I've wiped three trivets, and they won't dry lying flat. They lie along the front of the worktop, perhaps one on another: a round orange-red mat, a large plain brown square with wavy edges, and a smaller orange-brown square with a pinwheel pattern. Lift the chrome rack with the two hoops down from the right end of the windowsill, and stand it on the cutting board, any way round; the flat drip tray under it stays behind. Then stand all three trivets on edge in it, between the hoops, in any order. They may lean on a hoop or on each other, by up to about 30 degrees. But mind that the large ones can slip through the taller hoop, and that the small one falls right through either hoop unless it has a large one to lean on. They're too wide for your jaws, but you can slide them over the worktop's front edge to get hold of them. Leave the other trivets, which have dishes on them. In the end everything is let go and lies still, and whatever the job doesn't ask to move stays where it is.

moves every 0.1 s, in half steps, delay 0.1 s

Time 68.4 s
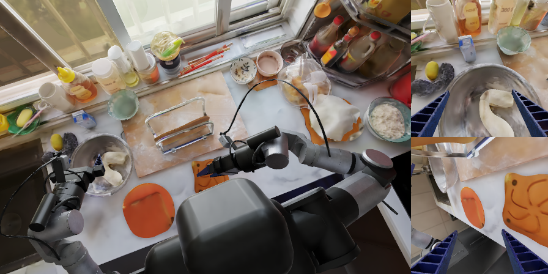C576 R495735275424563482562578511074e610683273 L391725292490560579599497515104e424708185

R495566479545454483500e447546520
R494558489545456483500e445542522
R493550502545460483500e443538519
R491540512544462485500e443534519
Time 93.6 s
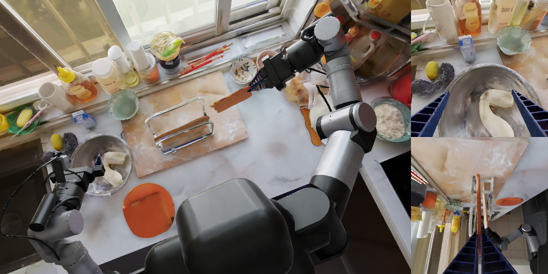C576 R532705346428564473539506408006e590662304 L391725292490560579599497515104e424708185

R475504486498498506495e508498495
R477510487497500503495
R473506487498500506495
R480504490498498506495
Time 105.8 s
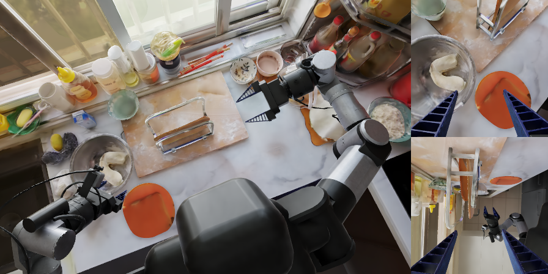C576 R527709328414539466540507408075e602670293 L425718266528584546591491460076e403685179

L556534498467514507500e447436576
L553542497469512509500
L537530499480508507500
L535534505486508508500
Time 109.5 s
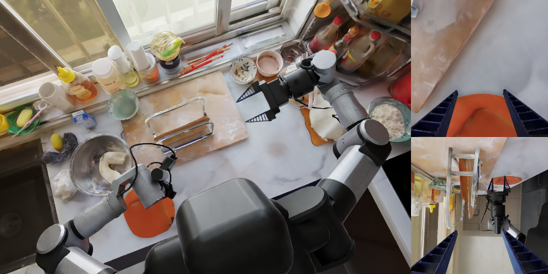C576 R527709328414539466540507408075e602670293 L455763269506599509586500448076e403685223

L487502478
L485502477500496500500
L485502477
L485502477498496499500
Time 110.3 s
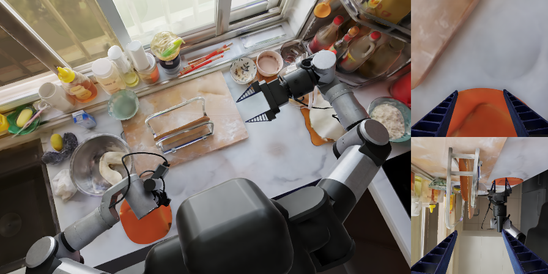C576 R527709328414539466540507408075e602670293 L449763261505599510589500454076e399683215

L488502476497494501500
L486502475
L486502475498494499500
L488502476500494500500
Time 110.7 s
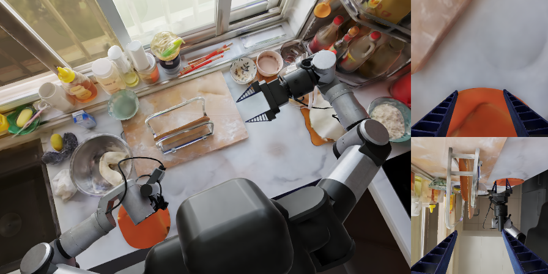C576 R527709328414539466540507408075e602670293 L447763258505599510590500457076e397681211

L487502478500494500500
L488502476
L486502475497494501500
L488502476497494501500
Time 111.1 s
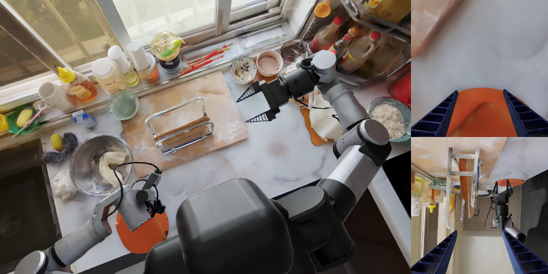C576 R527709328414539466540507408075e602670293 L444763253504599510592500461076e396679206

L488502476498494499500
L488502476498494499500
L488502476499494502500
L491502479
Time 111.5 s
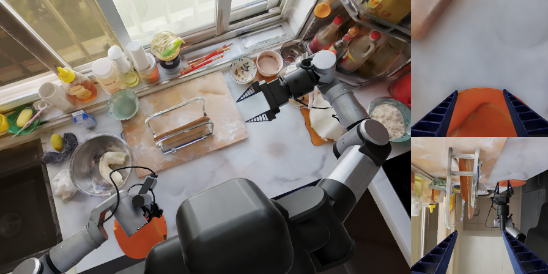C576 R527709328414539466540507408075e602670293 L442763250504599511594500465076e394677203

L493502480498496499500
L497492490
L501482498
L502470505500502500464
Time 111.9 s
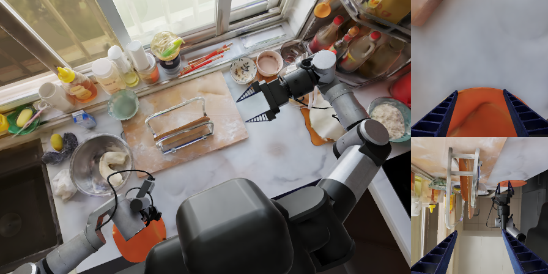C576 R527709328414539466540507408075e602670293 L441762248504599510594500467076e393675201

L500464504500502500464
L499478504502500501479
L499492502
hold
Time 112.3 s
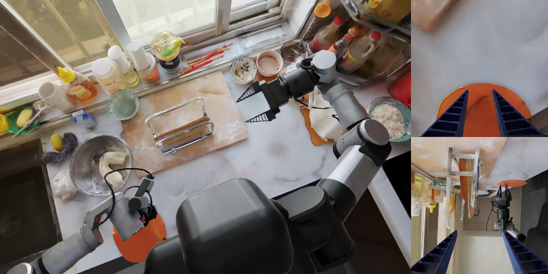C576 R527709328414539466540507408075e602670293 L441757248504599510594500467041e393673201

hold
hold
L512502502508490490500
L523504507514480480500
L525504503516478476500
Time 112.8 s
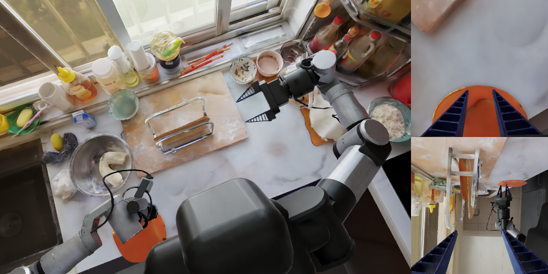C576 R527709328414539466540507408075e602670293 L444758249510598516596494474041e392671197

L523502502517478477500
L521500495515478478500
L521500491513478477500
L518500486514476475500
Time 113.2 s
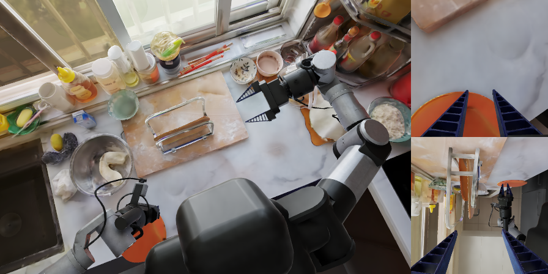C576 R527709328414539466540507408075e602670293 L448758250521593529597482487041e392666187

L518498481514476475500
L516498476513476477500
L514496473513476477500
L511496466511474476500
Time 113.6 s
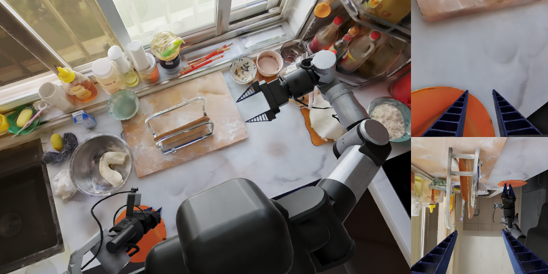C576 R527709328414539466540507408075e602670293 L452757247531584545594465501041e394660176

L505496464509474478500
L503496458509474478500
L501494458509472478500
L497496452507472477500
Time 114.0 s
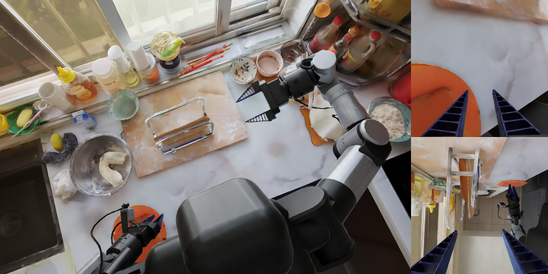C576 R527709328414539466540507408075e602670293 L453755241535574558585449514041e400656162

L495496451509472478500
L491498445508470479500
L489496444506470479500
L487498444506470479500
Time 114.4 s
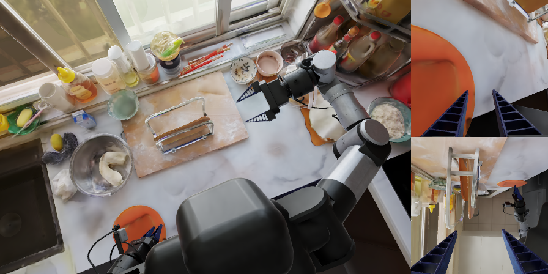C576 R527709328414539466540507408075e602670293 L453753231534563570570434526041e412653148

L486498441506470479500
L483500438505470481500
L482502440505470481500
L483506438503468480500
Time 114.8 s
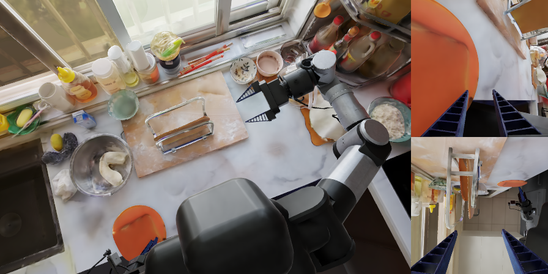C576 R527709328414539466540507408075e602670293 L451751219527554580552422535041e422651140

L481508437503468480500
L480510441505468481500e526518488
L479514443505468481500e525524490
L480518445507470481500
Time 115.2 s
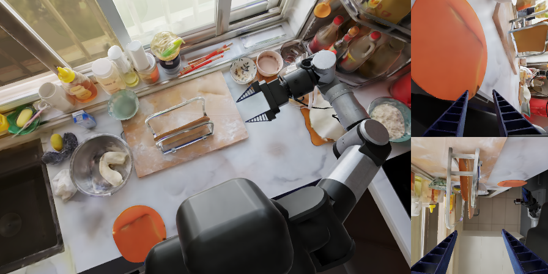C576 R527709328414539466540507408075e602670293 L447752208515547587530414541041e429653137

L481520450506470483500
L487514472501482492500
L489514479503484493500
L485516477506480490500
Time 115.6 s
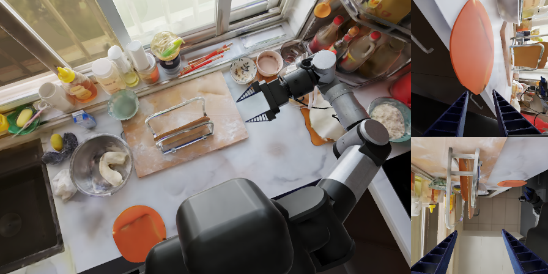C576 R527709328414539466540507408075e602670293 L443755199504542591514410541041e435659135

L487520473504480491500
L491512486502488494500
L495510492501490496500
L492510493504490495500
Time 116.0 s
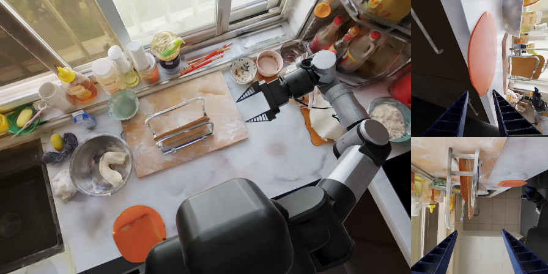C576 R527709328414539466540507408075e602670293 L441757195496540592504408540041e439664135

L495512492502490494500
L493512491501490496500
L497508492503492497500
L496508494503492497500
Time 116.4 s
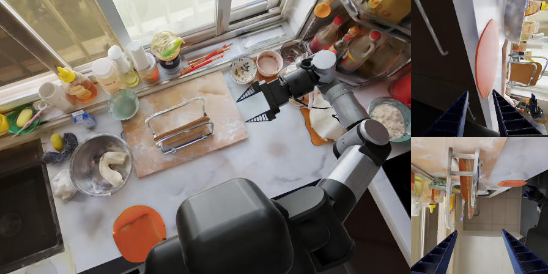C576 R527709328414539466540507408075e602670293 L439759194491538592499408538041e441667135

L494508493501492496500
L496508494501494498500
L498504499
hold
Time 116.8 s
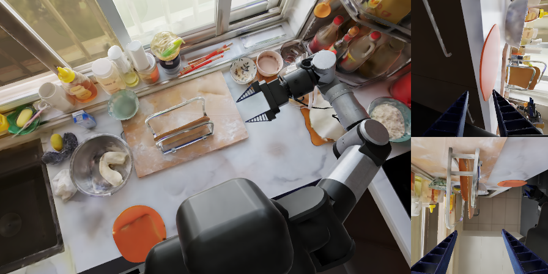C576 R527709328414539466540507408075e602670293 L438760192488538592495407537041e443669135

hold
hold
L497508518509498499489
L498514533519498501489
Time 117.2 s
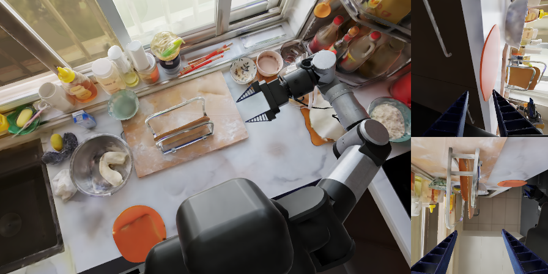C576 R527709328414539466540507408075e602670293 L438761194487535593495406535036e443671136

L496512537514500503494
L496510533507502503500
L494504532506502502500
L496504533506500500500
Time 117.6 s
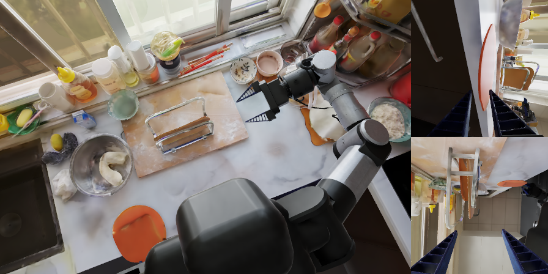C576 R527709328414539466540507408075e602670293 L437763201487528595496404527031e444678139

L497502518504500500469
L499502508502500501469
L500502500500500500484
L500500500500500500492
